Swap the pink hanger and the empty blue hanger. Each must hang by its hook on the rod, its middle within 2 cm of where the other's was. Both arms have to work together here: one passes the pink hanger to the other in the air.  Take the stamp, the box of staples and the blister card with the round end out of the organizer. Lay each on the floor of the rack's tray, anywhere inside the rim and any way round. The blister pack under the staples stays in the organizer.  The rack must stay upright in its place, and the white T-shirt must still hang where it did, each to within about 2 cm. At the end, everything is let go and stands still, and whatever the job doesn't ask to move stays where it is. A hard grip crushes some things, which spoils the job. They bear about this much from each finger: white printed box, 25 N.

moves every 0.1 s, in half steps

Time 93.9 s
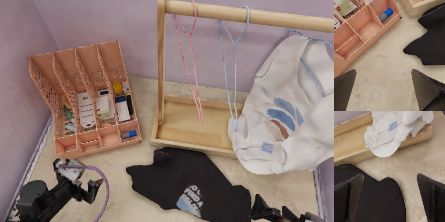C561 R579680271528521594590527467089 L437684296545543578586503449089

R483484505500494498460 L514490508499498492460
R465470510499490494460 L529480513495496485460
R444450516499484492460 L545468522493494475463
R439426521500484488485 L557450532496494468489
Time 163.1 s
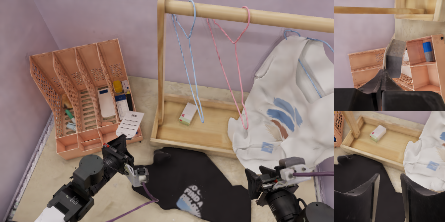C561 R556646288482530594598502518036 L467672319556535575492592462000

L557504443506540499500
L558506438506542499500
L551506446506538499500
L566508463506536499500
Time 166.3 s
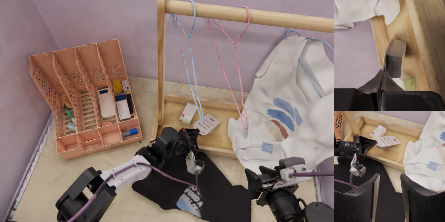C561 R556646288482530594598502518036 L532701336587535534474592471000

L519506513506504497500
L516510511506502497500
L514514510506502497500
L514518510
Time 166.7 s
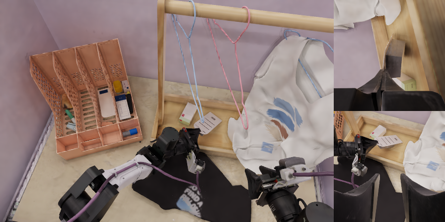C561 R556646288482530594598502518036 L533701336588534534475593472000

L514522510
L512518508
L512514508
L511508506
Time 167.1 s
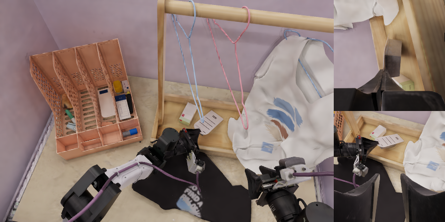C561 R556646288482530594598502518036 L533703337588534534475593472000

L511508506
L511508506
L511508506
L509506504
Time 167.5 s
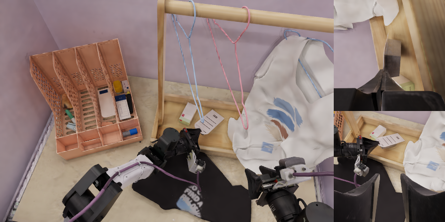C561 R556646288482530594598502518036 L534704337588533534475593473000

L507504503
hold
hold
hold
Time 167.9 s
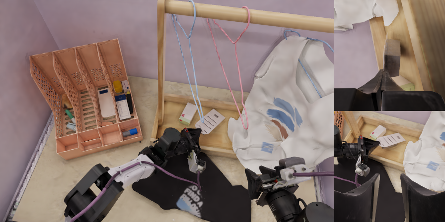C561 R556646288482530594598502518036 L534704337588533534475593474000

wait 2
L500498500500500500514
L500500500500500500514
L500500500500500500512
hold
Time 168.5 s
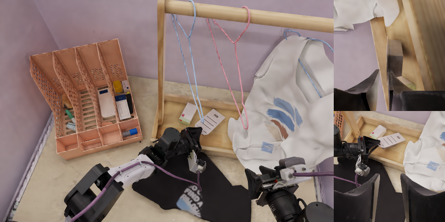C561 R556646288482530594598502518036 L535704337588533534475593474013

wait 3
L498508498493500507500
L495514497486500515500
L493524493476500525510
L488536490467500532510
L483542483461500540507
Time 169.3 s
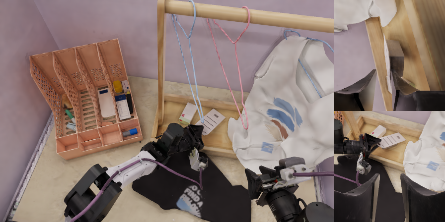C561 R556646288482530594598502518036 L536703338585541531469589468023

L478548478457500543500
L465542466455498543500
L455540457457498543500
L441520444460488536511
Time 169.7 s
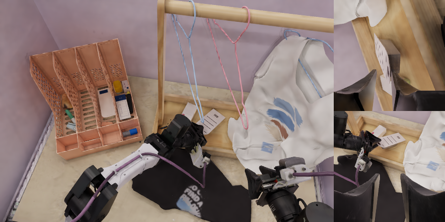C561 R556646288482530594598502518036 L535703338580555526458580457023

L431486437465480531511
L416458444471466522508
L402430455481456516500
L413442471486460511500
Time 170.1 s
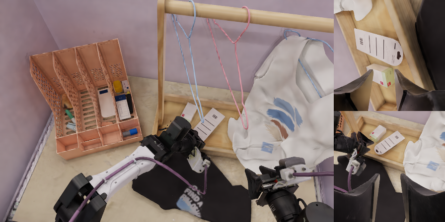C561 R556646288482530594598502518036 L528701330571566524454569444034

L404474487486456511500
L395506493482452513500
L401522492483458515500
L394510497484454513500
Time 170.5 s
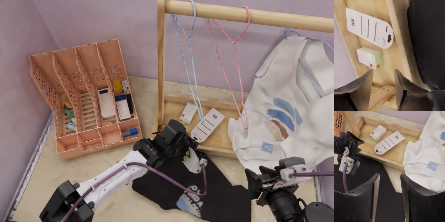C561 R556646288482530594598502518036 L518698328564570531462564433034

L387494505486450511500
L393490506487456508500
L383492507487452508500
L381498504486450511500
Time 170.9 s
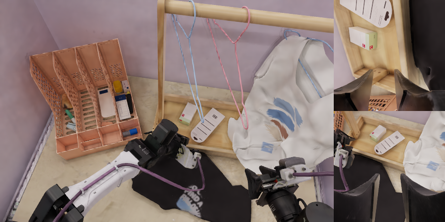C561 R556646288482530594598502518036 L507698329555574539474560424034

L392504498486456511500
L388502498484454511500
L380500500484450511500
L396500497486458511500
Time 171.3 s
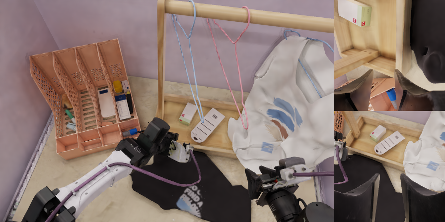C561 R556646288482530594598502518036 L496698330546577544486555418034

L396500497479458508500
L400500496472458505500
L400500500464456503500
L404490508459454499500
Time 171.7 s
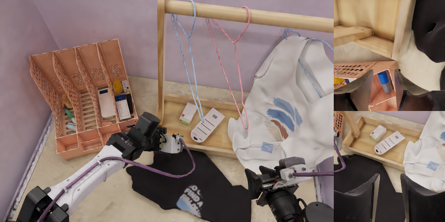C561 R556646288482530594598502518036 L485697333537582543501546411034

L414492506457456496500
L418514497449458497500
L422534486449466499500
L430536483454472502500
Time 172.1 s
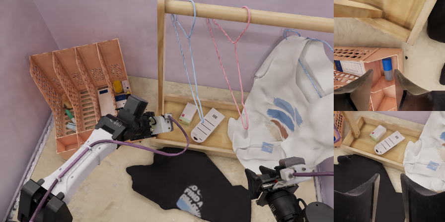C561 R556646288482530594598502518036 L476695338534586537518533407034

L439530479462478501500
L450522481470484502500
L458518483476488502500
L463518487480490502500
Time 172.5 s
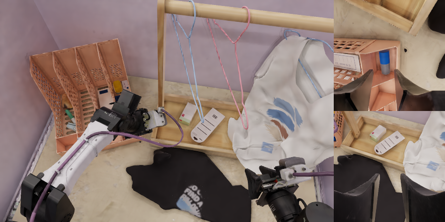C561 R556646288482530594598502518036 L471696339532589531524524406034

L463516488482492503500
L464518490484492503500
L462516493486492503500
L466514492486494503500
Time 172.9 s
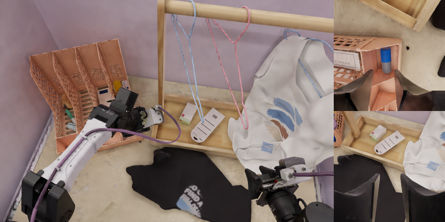C561 R556646288482530594598502518036 L469697340532590530526522406034

L472512489488496502500
L475512486489496504500
L479512484489496504500
L479512484489496504500
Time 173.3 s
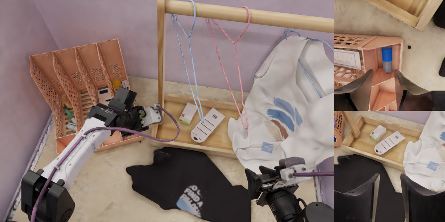C561 R556646288482530594598502518036 L468698340532590529527521406034

L479512484489496504500
L481510485491498504500
L486506490492498503500
L493504493
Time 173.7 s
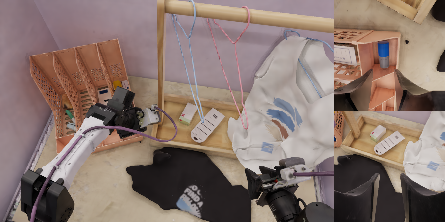C561 R556646288482530594598502518036 L465699339530592526528518406034

hold
hold
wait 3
L501512506
L500524510
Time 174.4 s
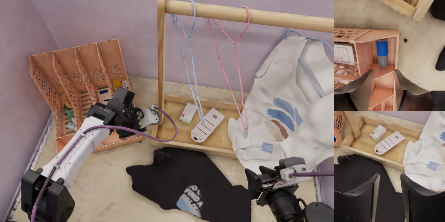C561 R556646288482530594598502518036 L465699338530592525528517405034

L501542516
L499554518502498498500
L499548514
L496546513
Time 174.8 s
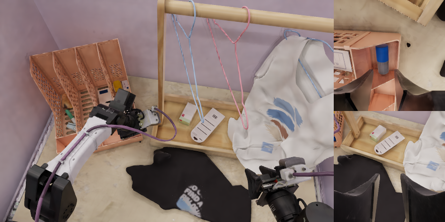C561 R556646288482530594598502518036 L465705340530592524528516405034

L499538514
L500534512
L499534508
L499532506
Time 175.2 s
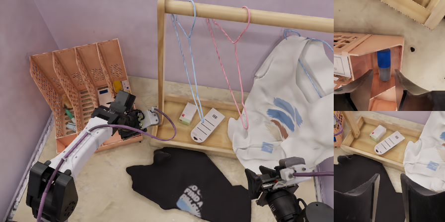C561 R556646288482530594598502518036 L465709341530592525529517406034

L499530506
L497528507
L497530505
L497530505
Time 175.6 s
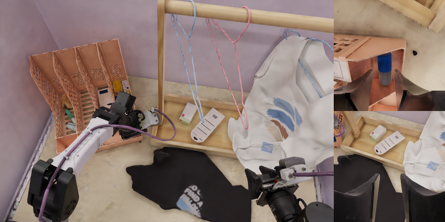C561 R556646288482530594598502518036 L465711342531592526529517406034

L496528503
L496522503
L496516501
L498514500
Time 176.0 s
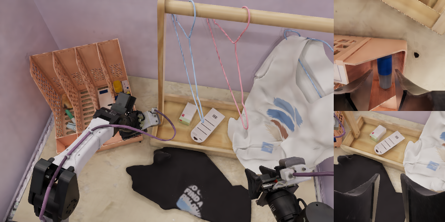C561 R556646288482530594598502518036 L465713343531592526529517406034

L498512498
L498510498
L498506500
hold
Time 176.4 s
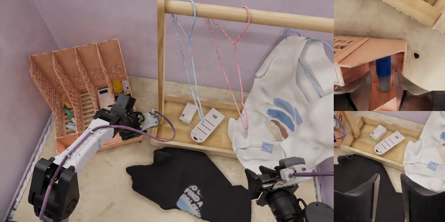C561 R556646288482530594598502518036 L465714343531592526529517406034

L500500502500500500466
L500502498500500500466
L500502498500500500478
L500502498500500500477
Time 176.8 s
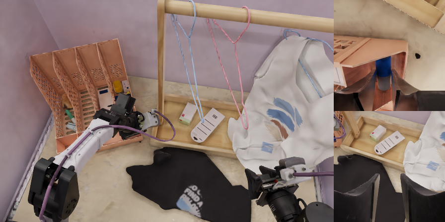C561 R556646288482530594598502518036 L465714343531591526529517406023

L500502498500500500477
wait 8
L501482494
L501464492
L502432489
L503400485
L517380491504504501490
L531372494510510500490
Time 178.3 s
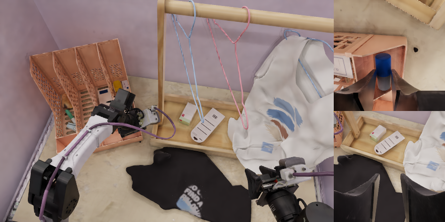C561 R556646288482530594598502518036 L465709343530592525529516405023

L554392496514520499490
L577416496518532501490
L570440495516528501490
L582460501518532501490
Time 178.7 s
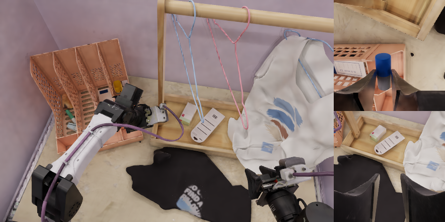C561 R556646288482530594598502518036 L474697343534590528517523404023

L585478507518532501490
L584486513519532503490
L594494515522532500490
L601492518524534500490
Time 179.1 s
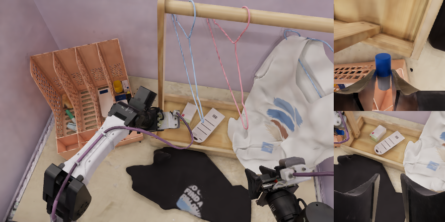C561 R556646288482530594598502518036 L485700343537589527502528404023

L604490521526534497490
L604496525528532497490
L602504522528530497490
L583502519524524498490
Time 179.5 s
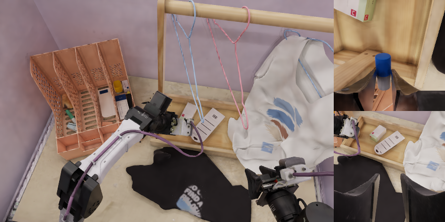C561 R556646288482530594598502518036 L498704344541587527487535407023

L566514518522518498490
L550518519518512497490
L538520517516506497490
L528528511512504498490
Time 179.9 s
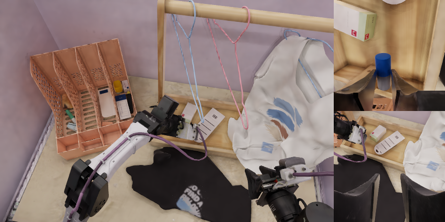C561 R556646288482530594598502518036 L504710346544585529482540410023

L523530506510502498490
L521524504508502499490
L521514506510500498490
L520508509510500498490
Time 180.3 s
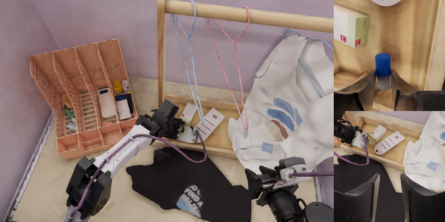C561 R556646288482530594598502518036 L505715346545585529481540410023

L517504505508500501490
L517502505508500501490
L515504503506500501490
L514508501506500501490
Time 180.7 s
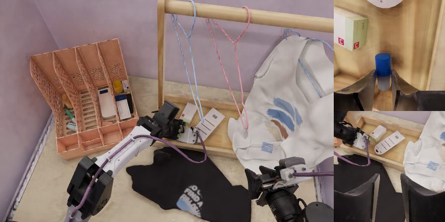C561 R556646288482530594598502518036 L506717346545584529481541411023

L513508502506500501490
L512504500
L513498502506500501490
L513492502
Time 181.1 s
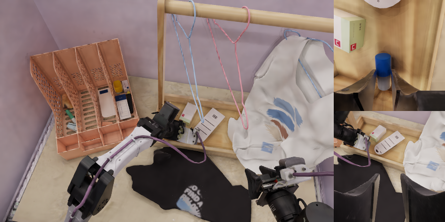C561 R556646288482530594598502518036 L506719347545584530481541411023

L512494500
L512494500
L510494500
L506494501
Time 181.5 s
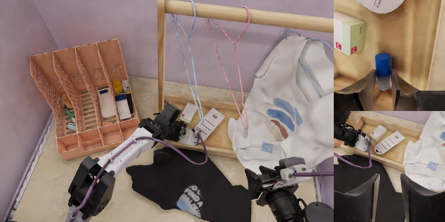C561 R556646288482530594598502518036 L507719346545584531480543412023

L503494504
L499496506
L499496504
L501496504
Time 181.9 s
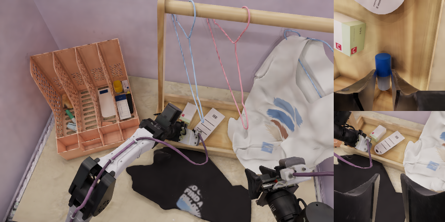C561 R556646288482530594598502518036 L507719346544584531480543412023

L501494504
L501494504
L501494504
L501494504
L501494504
L500496502
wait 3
L500500500500500500514
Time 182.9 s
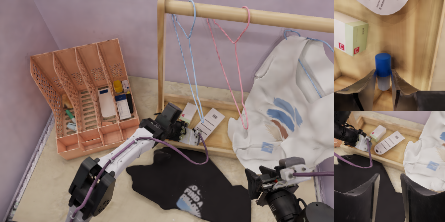C561 R556646288482530594598502518036 L507718347545584532481544412023

L500500500500500500510
L500500500500500500509
hold
hold
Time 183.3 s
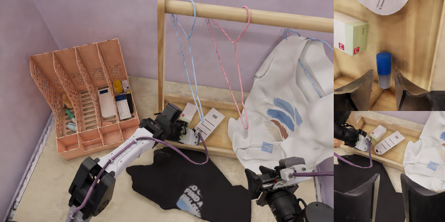C561 R556646288482530594598502518036 L507718347545584532481544412033

hold
L499484496
L499468492
L495440487
L492416479
L476402460
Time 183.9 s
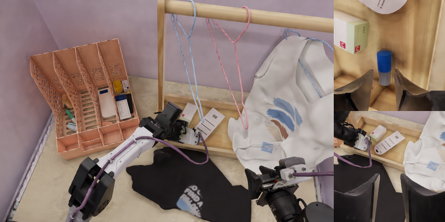C561 R556646288482530594598502518036 L507716346544585531480542412033

L463388444
L448396428
L440420420
L438450418
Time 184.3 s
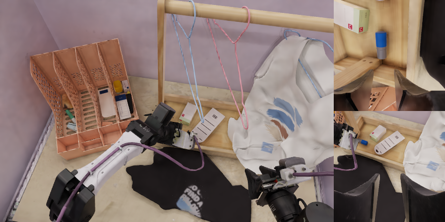C561 R556646288482530594598502518036 L501703338544584532481544412033

L441466425
L449468434
L456464447
L464462458505500495500
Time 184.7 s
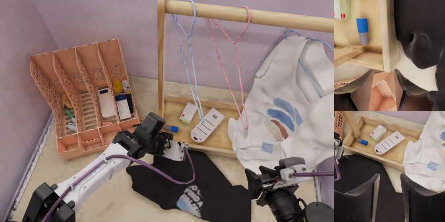C561 R556646288482530594598502518036 L492701327543585530480541411033

L472468469505500495500
L476476472
L479482473
L481484473
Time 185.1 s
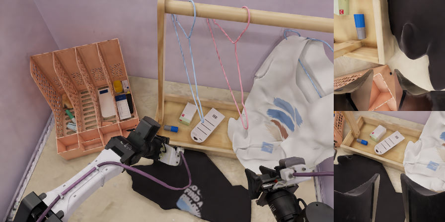C561 R556646288482530594598502518036 L489699323544584531480543412033

L481482475
L483480477
L483480477
L483482477
